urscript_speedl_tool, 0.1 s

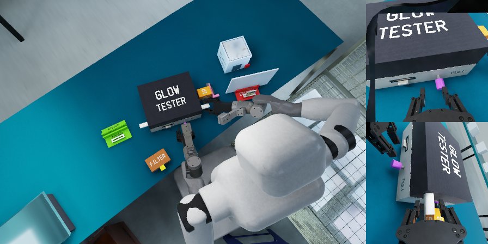R 123 1151 410, -87 45 20, -21 -71 67, 39. L 13 1192 302, -17 58 80, 98 -1 22, 36. Camera 1263, 1 96 27, 100 -1 0

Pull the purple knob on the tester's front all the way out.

speedl(in_tool([0.000, 0.000, 0.000, 0.00, 0.00, 0.00]), a=5) # right
rq_move(113) # right
speedl(in_tool([-0.013, 0.016, 0.007, -0.16, -0.06, -0.32]), a=5) # left
rq_move(118) # left
